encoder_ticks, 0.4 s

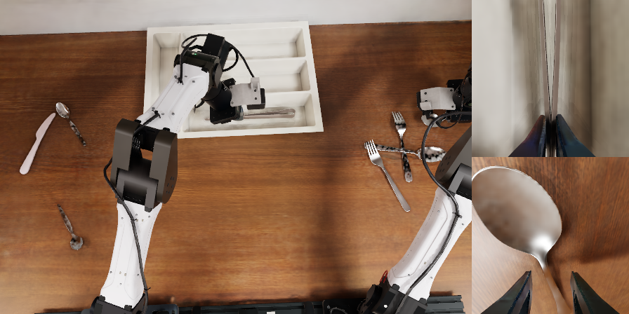R joints -29 146 129 -61 7 -115, 462 -526 24, 10 -19 -98, 99 -8 11, 32. L joints -21 143 124 -59 23 68, 470 9 30, -1 -43 -90, -100 -1 1, 9. Camera 18 28 898, 37 -1 -93, -3 -100 0
1718,3714,3513,1351,2123,742,32,1813,3678,3454,1373,2314,2819,9

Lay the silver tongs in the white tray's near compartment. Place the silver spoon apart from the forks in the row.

1717,3719,3501,1360,2121,741,34,1808,3673,3434,1392,2307,2817,0
